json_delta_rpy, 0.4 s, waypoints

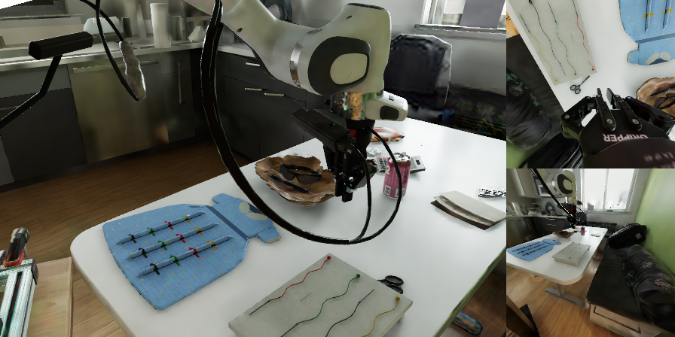R 686 56 190, 1 3 -100, -7 100 3, 20. Camera 277 -510 572, 32 84 -44, 93 -36 0

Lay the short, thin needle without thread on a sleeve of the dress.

{"arm": {"position": {"x": -25.3, "y": -103.3, "z": 19.6}, "rotation": {"roll": -1.6, "pitch": 0.9, "yaw": 15.6}}}
